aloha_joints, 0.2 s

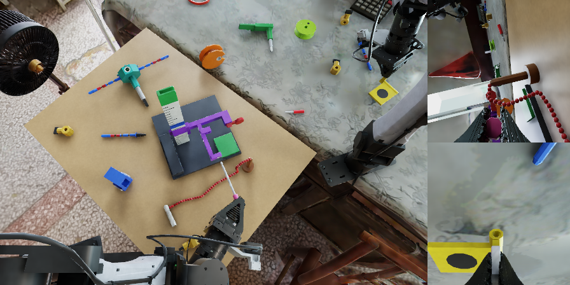R joints -33 98 66 -65 15 -48, 202 -579 74, -24 -15 -96, 27 -96 8, 6. L joints -109 119 46 54 -58 84, -6 -57 83, 63 -76 -19, 2 26 -97, 10. Camera -83 15 709, 36 -10 -93, -32 -95 -2
[-1.901, 2.077, 0.807, 0.938, -1.004, 1.474, 0.11, -0.570, 1.704, 1.154, -1.136, 0.255, -0.832, 0.06]

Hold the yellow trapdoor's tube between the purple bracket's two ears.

[-1.901, 2.077, 0.807, 0.938, -1.004, 1.474, 0.00, -0.487, 1.625, 1.291, -1.293, 0.215, -0.881, 0.00]
